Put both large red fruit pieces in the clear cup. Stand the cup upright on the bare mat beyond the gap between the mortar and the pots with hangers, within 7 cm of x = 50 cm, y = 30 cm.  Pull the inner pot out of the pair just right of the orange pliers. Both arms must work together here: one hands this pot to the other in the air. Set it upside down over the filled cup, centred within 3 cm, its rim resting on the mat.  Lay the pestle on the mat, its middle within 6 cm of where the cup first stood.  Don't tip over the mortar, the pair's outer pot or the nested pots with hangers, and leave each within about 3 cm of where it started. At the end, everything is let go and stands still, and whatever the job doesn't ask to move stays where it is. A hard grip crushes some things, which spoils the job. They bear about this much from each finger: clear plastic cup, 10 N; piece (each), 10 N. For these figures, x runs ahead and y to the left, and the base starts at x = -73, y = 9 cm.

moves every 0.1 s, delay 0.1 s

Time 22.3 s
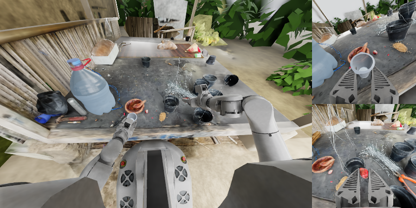C550 R559621362477567570595501531033e603594239 L462652338504552585588539472056e425586191 E495550

R465507449498484498500 L516498498503508511500
R462507455498485498500 L515499498503508511500
R457506464499485499500e522477490 L515499498503508511500
R454506470499486500500e522479501 L514499498503507511500
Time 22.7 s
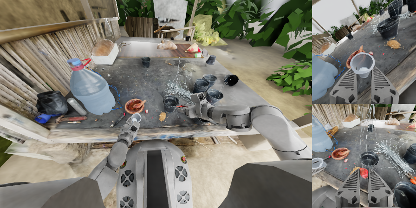C550 R546623347465568564588500548033e612586228 L468651337505549587579551466056e422586193 E495550

R451507477499486499500 L512499498503506510500
R449505482499487499500 L511500498503506509500
R450500490501488499500 L507501499502504506500
R451500491501488499500e502502542 L504501500501503504500
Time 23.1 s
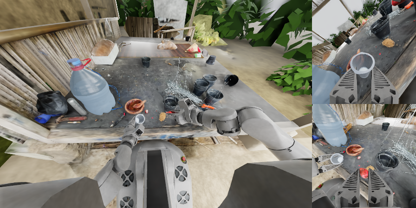C550 R525627337454570555577501564033e616583234 L473650336507546589568563462056e420587196 E495550

R451499492501487499500e498503546
R452498496502488499500
R451498497502488499500 L500502499
R451498497502488499500e476513545 L500503499
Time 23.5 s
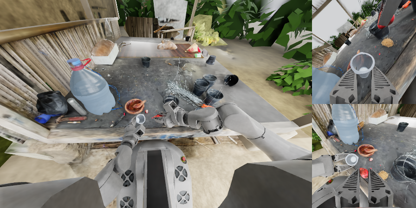C550 R501630329444571543562502578033e612586251 L474650336507545589566565462056e419587197 E495550

R457497500502490499500e479508542 L500502499
R462496501502491499500
R473496500501494500500
R483497501501496500500
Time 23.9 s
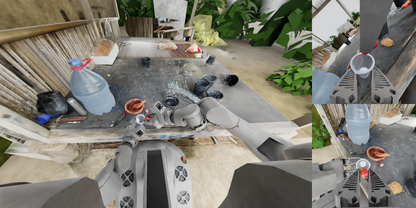C550 R487630327440571536553501585033e605590263 L474650336507546589566565461056e419587197 E495550

R493500500e502494513
R498500500e506492510
R501497504
hold
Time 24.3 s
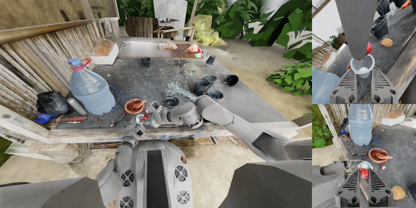C550 R484629327439571535550500586032e603589267 L474650336507546589566565461056e419587197 E495550

hold
hold
hold
hold
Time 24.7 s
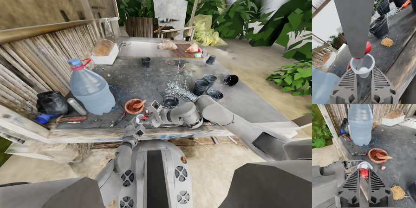C550 R484629327439571535550500586032e603589267 L474650336507546589566565461056e419587197 E495550

hold
R500502500
R499503501
R496506504
R494507506e504494508
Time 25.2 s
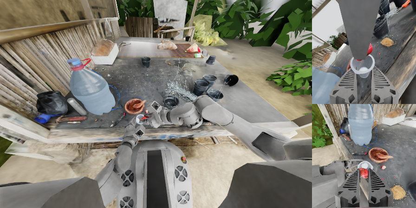C550 R484631327439572535550500587032e603589268 L474650336507546589566565461056e419587197 E495550

R491509507e503494510
R493509514
R493509513
R492507507
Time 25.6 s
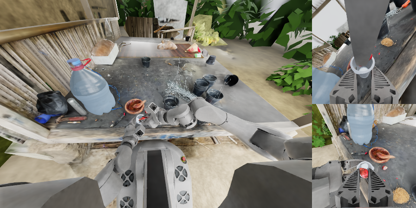C550 R481635329440572535550500586032e603589269 L474650336507546589566565461056e419587197 E495550

R494504505
R496502504
R497500503501500500509e503496505
R498499502501500500509e504495505
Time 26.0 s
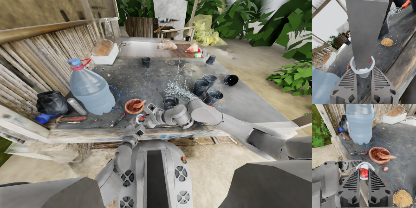C550 R479638330439572535550500587034e602589270 L474650336507546589566565461056e419587197 E495550

R500498504501501501507
R501499503
hold
hold
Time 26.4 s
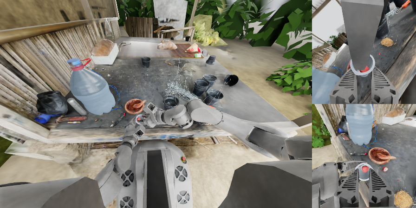C550 R479637331439571536551500586041e603588271 L474650336507546589566565461056e419587197 E495550

hold
hold
hold
hold
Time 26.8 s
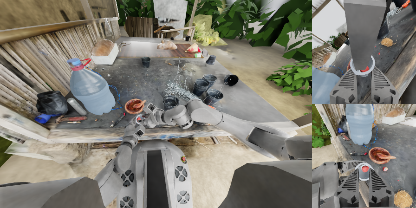C550 R479637331439571536551500586041e603588271 L474650336507546589566565461056e419587197 E495550

R506493497 L500500501499499499500
R513486495 L499499502498499497500
R531483490 L497499504497498494500
R547484488500501499500 L495498505496498492500
R554493486499502500500 L496497507494497489500
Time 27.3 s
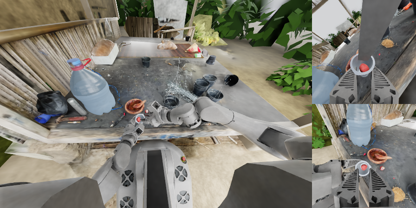C550 R486630330439570537551499586041e611581268 L474650337509548587570559460056e419587197 E495550

R556502486499502500500 L496497509493497487500
R554506488500502499500 L498495516493497487500
R550507488500502499500e532433461 L501494520494497488500
R544506490e512477443 L506492529495496489500
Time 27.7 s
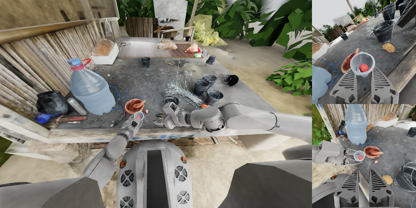C550 R505627328438568540553498585041e631559256 L473649341515554583580542458056e420589199 E495550

R544513480496502500500e498512420 L509492535495496489500
R556515476495503500500e492521401 L514491544495497490500
R573519476494506499500e489515390 L516491548495497490500
R591523477493508498500e486502384 L518490552496498491500
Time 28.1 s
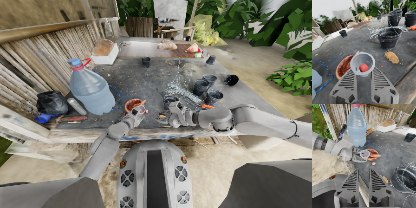C550 R512622327435563542551496586041e631557236 L478647357521559578588524459056e427598216 E495550

R600525475493509497500e483489390 L518491553497498491500
R603524471493509498500e479480401 L517492553497498492500
R587517472495507501500 L515493552497498493500
R577506482498506503500 L513495553497498494500
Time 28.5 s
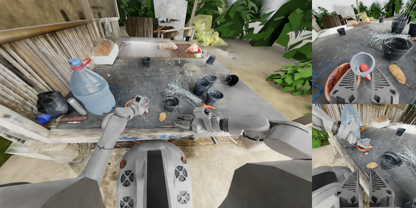C550 R544626322439566544557498582041e626556207 L484645374525560576591514460056e433602235 E495550

R577502486499506502500 L511496554497498495500
R578501488500505502500 L510497554498499496500
R578500489501505502500e485503481 L509498555499499496500
R578500495502507501500e487509488 L509498555499499496500
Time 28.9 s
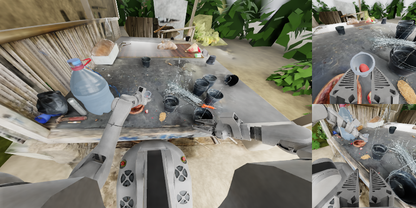C550 R577627315440564547562501579041e619552193 L488645397527561574592506462056e438599258 E495550

R576499501503509500500 L509498555499500497500
R575499508504510499500 L508499552499500497500
R573499512504512498500 L507501550
R571499520505515498500 L507509538500499498500
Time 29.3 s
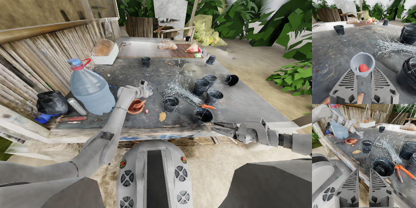C550 R607628316448564557571496570041e616555191 L491647416530561573592501462056e442593274 E495550

R570499524506517497500e494521507 L505515528
R570500532507520496500e493524509 L504524515
R571502536507522495500 L503528508
R569505537507523494500 L502531504
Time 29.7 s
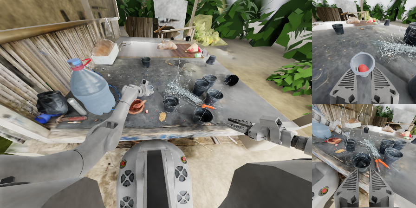C550 R630628326464561571584488552041e615561193 L493654424530561574593500462056e444589282 E495550

R569506538506523494500 L502531504
R562505534506521495500 L501525504
R555504531505518495500 L501519503
R538502522504513497500 L501512502
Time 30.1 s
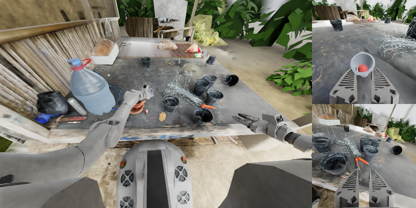C550 R658630340495556583595476522041e613570199 L493666425530561574593500462056e445587285 E495550

R525501514503509498500e496515512 L501508501
R513502506501505499500 L500504501
R506502502 L500503501
R503501501 L500502500499500500526
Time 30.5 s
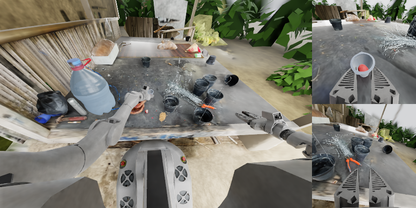C550 R664630344502554584595474515041e612573202 L493669425530561574593500462056e445586286 E495550

R502501501 L500501500499500500526
R502501500 L500500500500500500516
L500502499
L501502499
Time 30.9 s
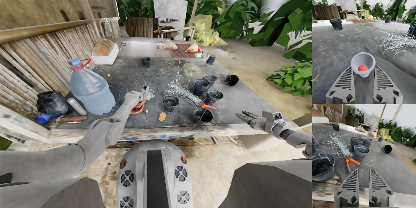C550 R664630344502554584596474514041e612574202 L493669425530561574593500462081e445585286 E495550

hold
hold
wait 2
R498500505499499500500 L499497498
R496500510498498500500 L497495495
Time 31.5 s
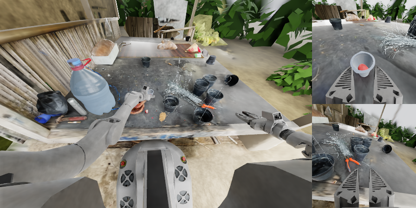C550 R664630344502554584596474514041e613573203 L493669425530561574593500462081e445586285 E495550

R490501522495496499500 L494491487499500500506
R485502531493494498500 L492489481499500500506
R480500542491493498495 L488483476497502502507
R479499548489492497495 L484481473495504504500
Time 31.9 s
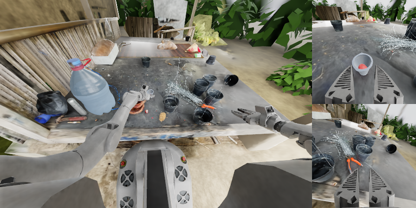C550 R660632353499561580594474521040e618572211 L492663421530561573592500462086e442589281 E495550

R477497552489491497495 L480474473491508506500
R477496553490491497500 L477471472488510508500
R478494554490492497500 L471468475488511510500
R479491555490492497500 L469471474488511511500
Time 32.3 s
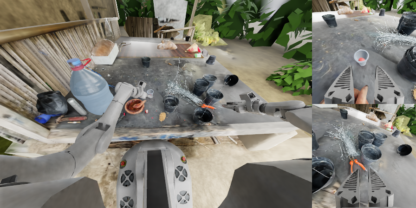C550 R650636371493573568590475536035e628566233 L487654408534573560587500450089e433587281 E495550

R483487554491492497500 L464479472487511511495
R487480555493492496500e496489573 L462485471488510511495
R490474554495493496495e485506570 L460491469488510510489
R484479554494493498495e476513574 L462496467488511509493
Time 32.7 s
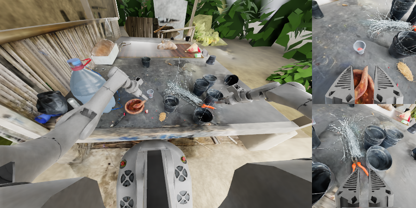C550 R643640384490584554584478549033e630559257 L477649394532587539577501436082e420572290 E495550

R480482550494493499500e473509571 L463498471489509509492
R480481547495493499500e472504567 L466499475491507508500
R483479539498495500500e478499549 L477497484494505505500
R487481527500498501500 L485497490496503503500
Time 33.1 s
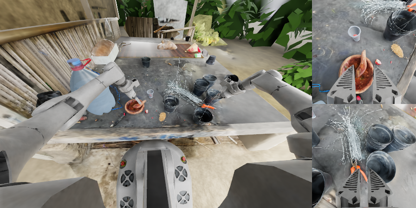C550 R639640396489589543579481559029e622563277 L465649382526594521568498426072e412560294 E495550

R495493510 L493498496
R498497504 L497499499
hold
hold
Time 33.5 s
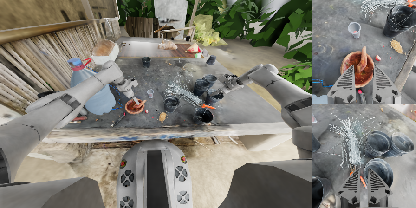C550 R637636401489589543578481559029e619562283 L463648380525595519566497425072e411557295 E495550

hold
R499500498
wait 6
R500501500 L500504501
R501502500 L501507502501501501500
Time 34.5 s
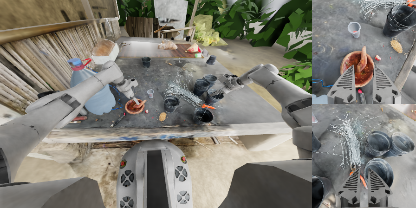C550 R637636400488589543578482559029e619562283 L462649380525595518566497425072e411557295 E495550

R502505499500500501495 L503516504501503501492
R503507498500500501495 L504523506501504501492
R502508498500500500495 L504527507501504501491e508502504
R501508499 L505528507501504501500e508502505
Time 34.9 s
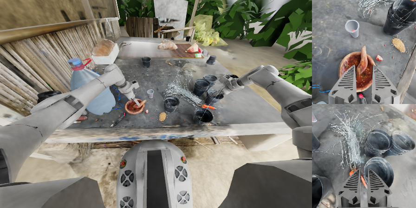C550 R638638400488590543578482559024e619563283 L464656381525595518563498422062e413558296 E495550

R501508500 L504522508502502501494
R501508501 L505519506
R501508502 L505516502
R500507502 L503511503
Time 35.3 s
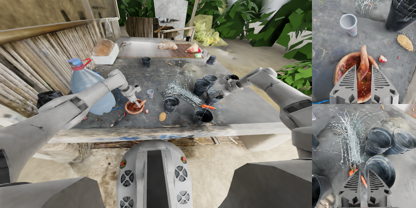C550 R639641399488590543578482560023e619564283 L466664383525595518561500421055e416560297 E495550

R500505502 L502507503
R501503502 L501504502
R501502502501500500477 L500502501500500500483
R501500502501500500477 L499501501500500500483
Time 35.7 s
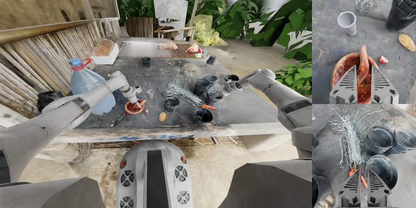C550 R639643399488590543578482560014e618564283 L467667384525595518561499421051e418561297 E495550

R501500502501500500494 L499500501500500500492
L500500501
hold
hold
